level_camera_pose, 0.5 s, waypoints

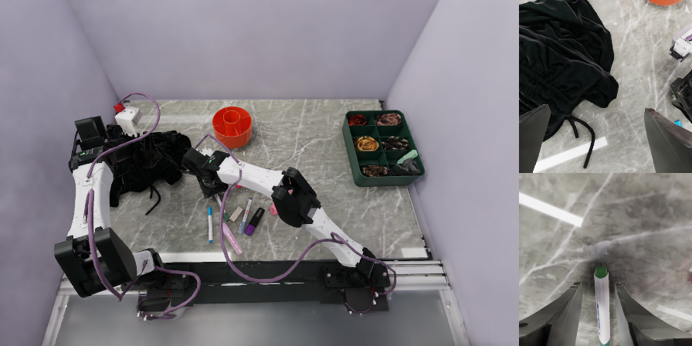R -143 931 462, -16 93 33, 90 0 43, 32. L -331 739 502, 32 60 74, 94 -12 -31, 86. Camera 956, 2 86 50, 100 -2 0
R464733366484593533590500543032 L417685375532560574594488469086

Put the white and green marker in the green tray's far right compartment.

R465734365484594532590500544032 L417685376
